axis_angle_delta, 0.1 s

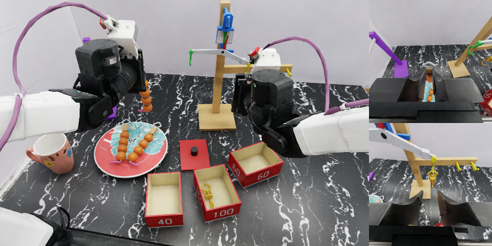R 434 -61 169, 98 14 -15, 14 -99 0, 42. L 410 222 229, 99 -2 -13, -2 -100 1, 15. Camera -106 12 552, 72 13 -68, 16 -99 -2

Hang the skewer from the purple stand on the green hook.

right position: 0.0 0.0 0.0; gripper: 4.2
left position: 0.6 -6.4 1.1; rotation: 0.14 0.13 -0.98 5.2; gripper: 0.0
